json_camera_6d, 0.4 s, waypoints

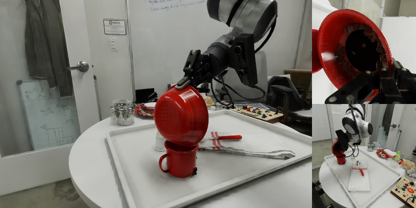R 63 -39 426, -70 58 -42, -36 -79 -50, 7. Camera 311, -3 -97 -26
{"arm": {"position": [0.063, -0.039, 0.426], "rotation": [0.615, 0.197, -0.763, -0.361, -0.790, -0.495], "gripper": 0.007}}

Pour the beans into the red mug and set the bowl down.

{"arm": {"position": [0.066, -0.045, 0.430], "rotation": [0.624, 0.181, -0.760, -0.328, -0.823, -0.464], "gripper": 0.000}}
